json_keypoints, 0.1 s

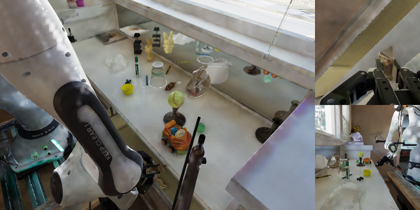R 252 -353 -34, 77 -1 -64, 46 70 54, 21. Camera 57 -613 587, 45 57 -69, 79 -62 0
{"arm": {"points": [160.7, -351.5, 43.6, 243.1, -367.2, -44.5, 261.9, -338.7, -22.7]}}

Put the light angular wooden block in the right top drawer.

{"arm": {"points": [169.8, -348.1, 25.3, 254.2, -353.6, -60.4, 263.7, -339.7, -49.6]}}
